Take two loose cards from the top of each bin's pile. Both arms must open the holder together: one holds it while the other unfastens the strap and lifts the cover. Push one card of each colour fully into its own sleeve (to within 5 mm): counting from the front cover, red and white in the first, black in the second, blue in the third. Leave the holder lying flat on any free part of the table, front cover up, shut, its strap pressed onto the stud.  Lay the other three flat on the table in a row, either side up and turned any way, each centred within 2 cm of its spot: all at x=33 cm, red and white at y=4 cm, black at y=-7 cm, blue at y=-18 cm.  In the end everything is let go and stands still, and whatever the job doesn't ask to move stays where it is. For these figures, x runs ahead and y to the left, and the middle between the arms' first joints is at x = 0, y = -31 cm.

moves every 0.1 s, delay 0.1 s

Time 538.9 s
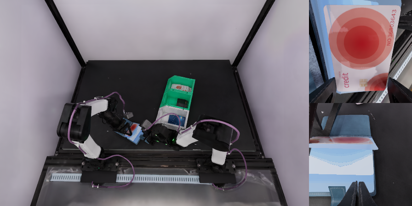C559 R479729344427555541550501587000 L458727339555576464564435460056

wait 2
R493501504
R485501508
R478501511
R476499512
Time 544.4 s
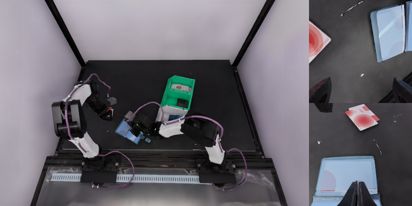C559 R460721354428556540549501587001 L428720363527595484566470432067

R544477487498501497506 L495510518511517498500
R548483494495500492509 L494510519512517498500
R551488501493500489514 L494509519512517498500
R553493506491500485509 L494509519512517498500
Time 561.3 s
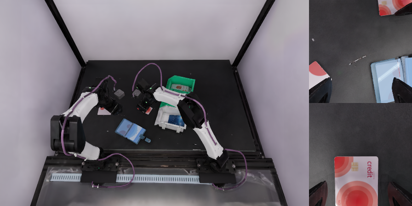C559 R479735389469594515551503586064 L441714374528594522579491439066

R488489504503500503500 L474490492499477501500
R489490503502500503500 L478490493500481501500
R489490503502500503500 L481491493500483501500
R490492503502500503500 L483493493500485502500
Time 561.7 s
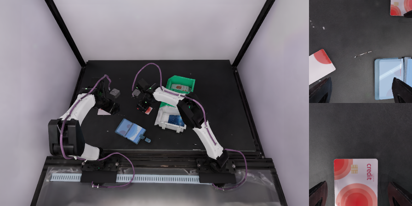C559 R477733390468593517552503586064 L437712373525594524586490451066

R494496501 L481493493500484502500
R497501499 L481492493500484502500
L480492493500484501500
L481492493500485501500
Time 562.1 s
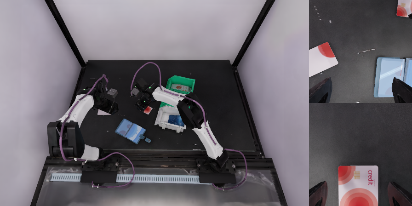C559 R475732390466592518551502586064 L434711373522594525591490459066

L484493494501488501500
L488494495501490502500
L490495495501492502500
L490495496501493502500
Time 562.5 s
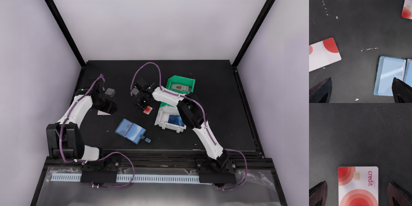C559 R475732390466592518552502586064 L433711372521594526593489464066

L491495496501494502500
L491495496502494502500
L492496497502495502500
L494497497501496501500
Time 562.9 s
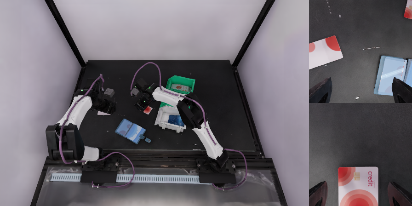C559 R475732390466592518552502586064 L431710371519594528594491468066

L497499500
hold
hold
hold
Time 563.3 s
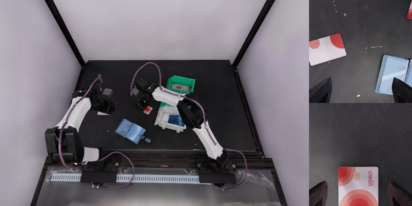C559 R475732390466592518552502586064 L430709371518594529595491470066

hold
R501506499
R502510499
R503513498
R503514497
R503515497
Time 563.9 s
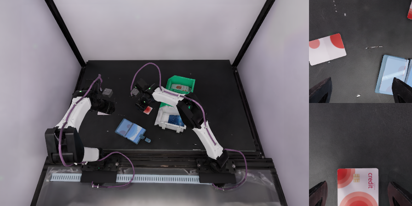C559 R475734390466592518552502586064 L430709371518594528595491470066

R502513498
R503511498
R502511498
R502511498
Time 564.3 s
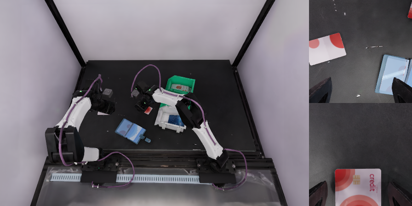C559 R475736390466592518552502586064 L430710371518594528595491470066

R502510499
R503509498
R503506497
R503505497
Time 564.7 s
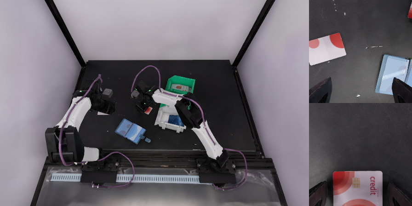C559 R475738390465592518552502586064 L430710371518594528595491470066

R503504497
R503504498
R503503498
R503503497
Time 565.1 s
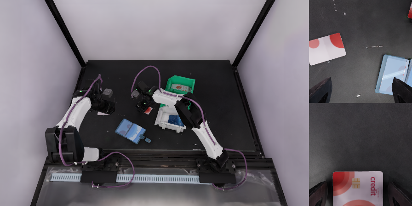C559 R475738390465592519551502586064 L430710371518594528595491470066

R503503497
R504503497
R504503497
R504503497
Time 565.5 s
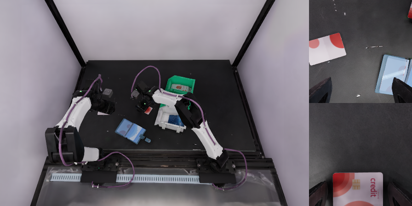C559 R475738390465592519551502586064 L430710371518594528595491470066

R504503497499499498484
R504503497499499498484
R504503497499499498489
R504503497498500498495
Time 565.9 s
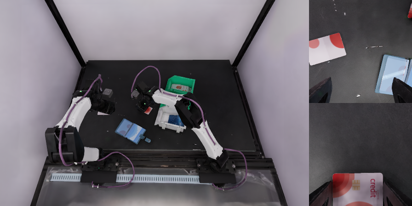C559 R475738390465592519551502586052 L430710371518594528595491470066

R504503497498500498495
R504503497499500498495
R504503497499500498505
R504503497
R504503497
R504503497
R504503497
R504503497
R504503497
R504503497
R504503497
R504503497
R504503497
R504503497
R504495497
R504486497
R510477502499504498500
R516468507499508498500
R527460517499516499500
R533451526501522500500
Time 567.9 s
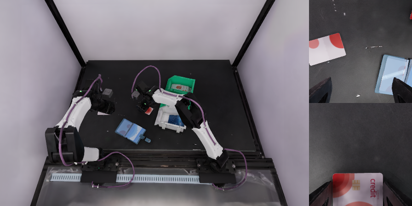C559 R478738388469594516553504585052 L430710371518594528595491470066

R537442536504528502500
R536434543507530504500
R520437537509523506500
R516434537510522507500
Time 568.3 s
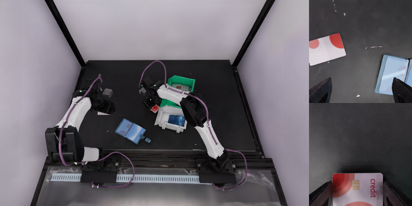C559 R491733394478596517572504569052 L430710371518594528595491470066

R520434538510523506500
R516436535511520506500
R521433539512522506500
R526432541513524505500
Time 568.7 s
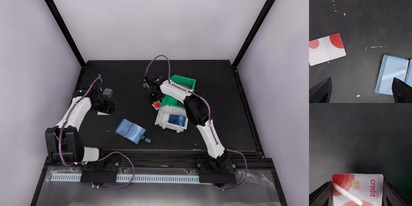C559 R497728398483596520582503557048 L430710371518594528595491470066

R518438535512519506514
R511446527511514506500
R516452527510517505495
R523452532510522504486
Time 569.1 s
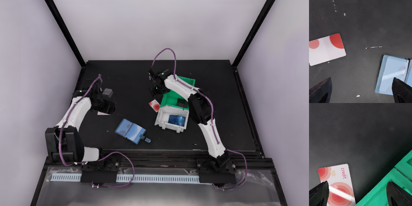C559 R504722404487596524590501544057 L430710371518594528595491470066

R530453540511526505491
R500500500500500500500
R500500500500500500500
R493502495499497500500
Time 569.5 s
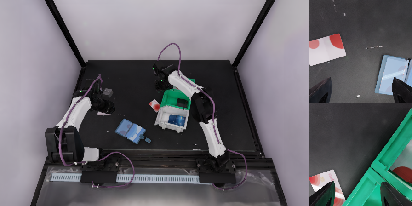C559 R510721406492596525594499534048 L430710371518594528595491470066

R488488504504498503500
R491485510505500504500
R493485511506500504500
R493485511506500504500
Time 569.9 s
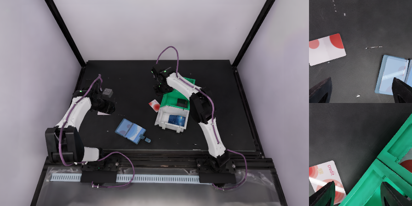C559 R509721404492597523594500535048 L430710371518594528595491470066

R480484505506494504506
R467483499506487505506
R456482494507481506509
R449484489507477506506
R454490490506478506507
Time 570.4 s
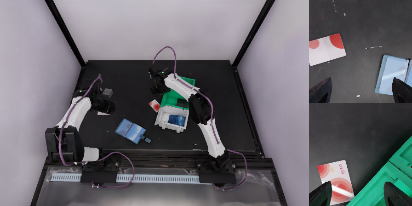C559 R500720401487596524588500548058 L430710371518594528595491470066

R461494494506481506500
R475502502505488505500
R485509506505493504500
R492515506503497503500
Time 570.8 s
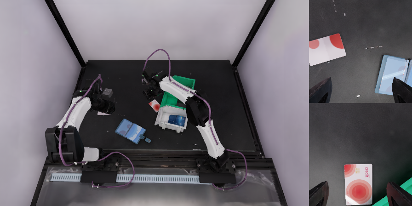C559 R492719399480595524580501560061 L430710371518594528595491470066

R496519504502498502500
R496516504502499502500
R495514506502499502500
R495512506502499502500
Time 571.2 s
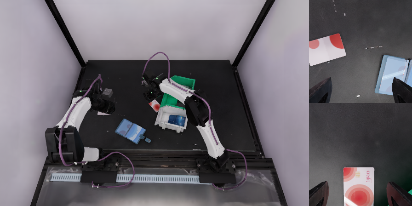C559 R493724399480595524579501561061 L430710371518594528595491470066

R496512506502499502500
R497513505
R498513504
R498509505
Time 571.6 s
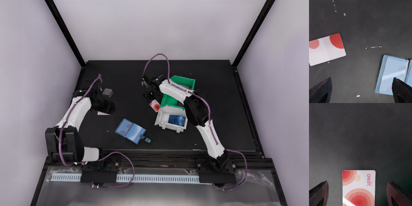C559 R492727399480595524579501561061 L430710371518594528595491470066

R497507505
R497505505
R498505505
R498505504
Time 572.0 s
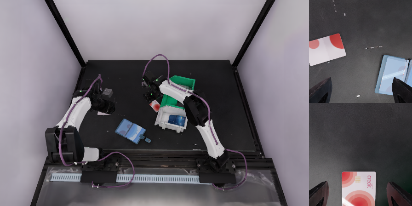C559 R492727399480595524579501562061 L430710371518594528595491470066

R498505504
R499504503
R500503502
hold
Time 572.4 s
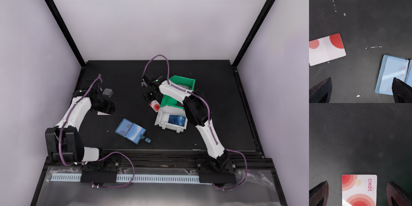C559 R492729400479595525579501562061 L430710371518594528595491470066

hold
hold
hold
hold
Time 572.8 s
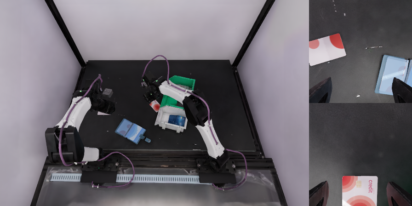C559 R491729400478594525578502562061 L430710371518594528595491470066

R503505497499501500500
R505510495498501499500
R505510495
R503507497498501499500
R502505498
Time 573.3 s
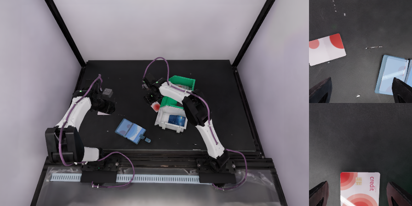C559 R493732398480595523578502562061 L430710371518594528595491470066

R503506498
R503508497498501499500
R502506498
R501505500
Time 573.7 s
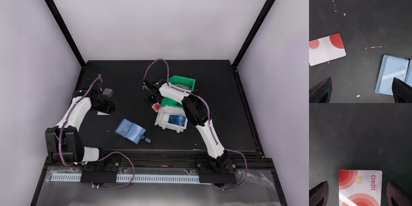C559 R494734397481596521578502562061 L430710371518594528595491470066

R501507500
R501506500
R501505500
R501503501
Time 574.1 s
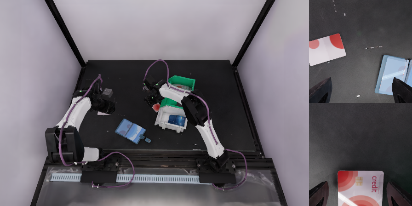C559 R494736396481596521578502562061 L430710371518594528595491470066

R500501501
hold
hold
hold
hold
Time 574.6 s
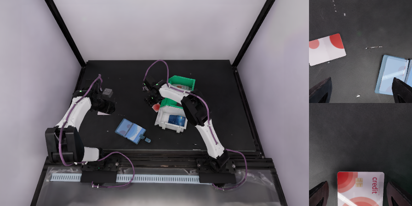C559 R494736397481596521578502562061 L430710371518594528595491470066

hold
R501502500
R501504500
R501506500
R502508500
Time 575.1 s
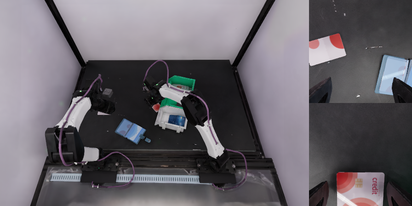C559 R494737397481596521578502562061 L430710371518594528595491470066

R501507500
R501504500
R500502500
R501502499
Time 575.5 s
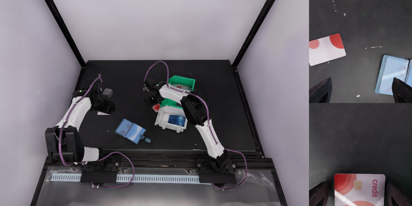C559 R494738397481596521579502562061 L430710371518594528595491470066

R501502499
R501503499
R501502499
R501502499
R501502498
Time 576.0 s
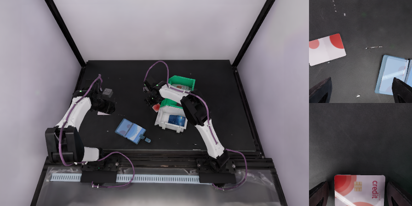C559 R494738397480596522579502562061 L430710371518594528595491470066

R501502498
R502502498
R501502499499500500487
R502502498499500499487
R502502498499500499491
R502502497
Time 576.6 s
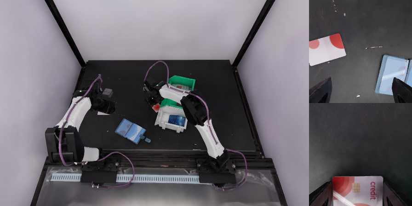C559 R494738397480595522579502562053 L430710371518594528595491470066

R502502498
R502502498
R502502498499500499506
R502502498
R502502498
R502502498
R502502498
R502502498
R502502498
R502502498
R502502498
R502502498
R502502498
R502502498
R501500498
R499497498
R495496500
R491494501
R485493504
R481493506
R478490506
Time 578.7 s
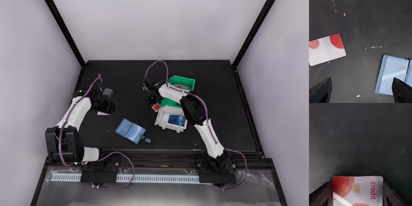C559 R492738399481596521580503560053 L430710371518594528595491470066

R477487504
R482475504
R488463505502499501500
R494452506503499502500
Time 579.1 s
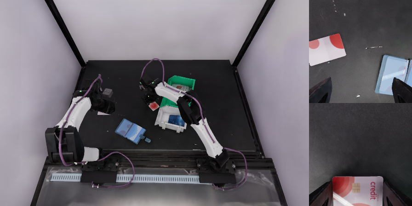C559 R488736400482596520580502560053 L430710371518594528595491470066

R497446507503500502500
R498442508504500503500
R498437510505499503500
R499439509504499503500
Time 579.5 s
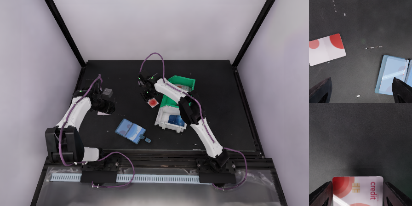C559 R487726402481596521580502560053 L430710371518594528595491470066

R502439508504499502500
R503455506503499502500
R505477500
R505492497499498498500
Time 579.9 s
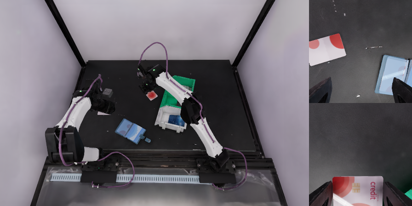C559 R487713405478594525580503559053 L430710371518594528595491470066

R502493498
R500491500
R498488502502498501500
R497486503503498502500
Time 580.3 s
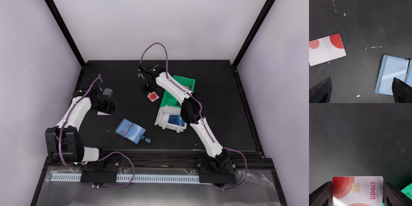C559 R488714403481596522580502560053 L430710371518594528595491470066

R497488503503498502500
R499495501
R499496501
R499496501
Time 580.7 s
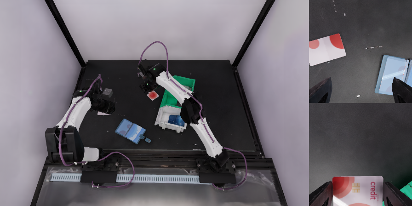C559 R487712404480595523579502561053 L430710371518594528595491470066

R499496501
R499496501
R499496501
R499497501
R499497501
R499497501
R499497501
R499497501
R499497501
R500497501
R500497500
R500497500
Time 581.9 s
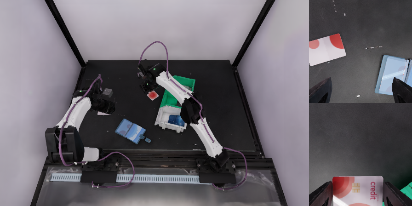C559 R487712404479595524579502562052 L430710371518594528595491470066

R500498500
R501498499
R501498499
R512498506500507501500
R524498512500514501500
R535497519501520502500
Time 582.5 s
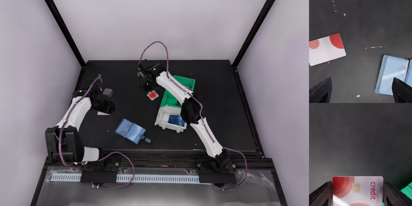C559 R489712404480595524581503559052 L430710371518594528595491470066

R539496524502524502500
R539496526503525502500
R537497525504526502500
R537499523504526501500
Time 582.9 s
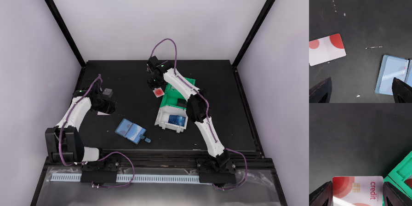C559 R501711411483594529592505540052 L430710371518594528595491470066

R538500522503526501500
R538498524504526501500
R539498525504526501500
R541499524503526500500
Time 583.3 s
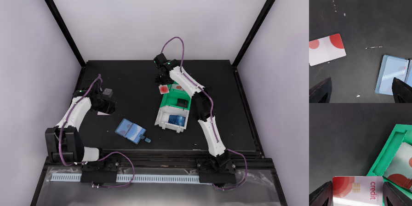C559 R512711417488593534598506517052 L430710371518594528595491470066

R541499523503526500500
R529499516502519499500
R526499515502518499500
R522500514502516499500
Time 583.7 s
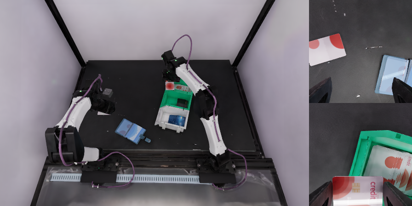C559 R523710423494593537600508496052 L430710371518594528595491470066

R523502514501516499500
R518507509500512498500
R518511508499511497500
R518515507497511496500
